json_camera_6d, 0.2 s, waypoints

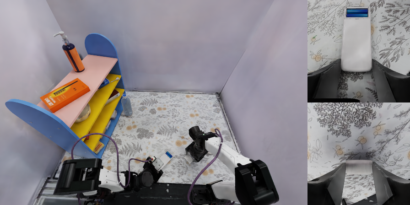R 232 332 810, 8 56 82, 61 62 -49, 46. L 21 379 776, 64 -20 74, 69 57 -44, 54. Camera 859, 1 -64 -77
{"right": {"position": [0.232, 0.332, 0.810], "rotation": [0.788, -0.543, 0.290, 0.610, 0.624, -0.489], "gripper": 0.046}, "left": {"position": [0.021, 0.379, 0.776], "rotation": [0.334, -0.797, -0.503, 0.695, 0.568, -0.441], "gripper": 0.054}}

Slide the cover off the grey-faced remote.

{"right": {"position": [0.235, 0.334, 0.819], "rotation": [0.774, -0.566, 0.285, 0.624, 0.602, -0.497], "gripper": 0.035}, "left": {"position": [0.021, 0.379, 0.776], "rotation": [0.333, -0.798, -0.503, 0.695, 0.568, -0.441], "gripper": 0.040}}
